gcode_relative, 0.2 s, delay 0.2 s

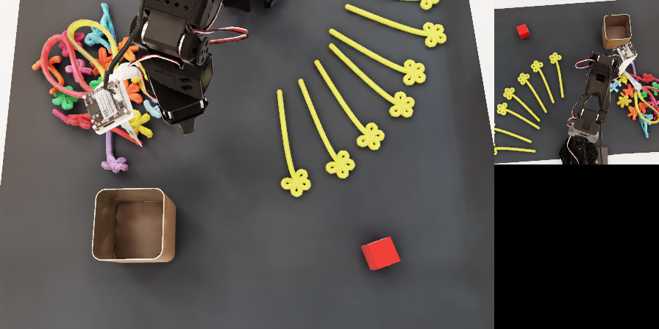R 212 -66 63, 10 -4 -99, -91 -42 -7, 18. Camera 385 14 561, -24 -1 -97, -4 100 0

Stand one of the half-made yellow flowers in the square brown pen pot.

G91 G1 X1.3 Y10.3 Z-0.9 A-0.8 B-0.4 C7.8 S16.8
